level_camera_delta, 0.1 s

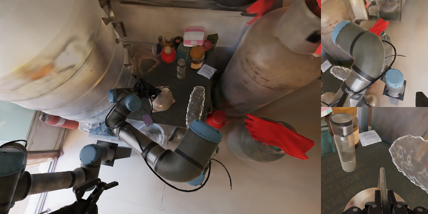R -120 973 350, 71 64 30, 46 -10 -88, 13. L -162 470 -135, 67 71 21, 16 15 -98, 88. Camera 1715, -11 96 24, 99 11 0

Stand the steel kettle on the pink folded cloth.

R500506499500500500487 L500500500500500500500
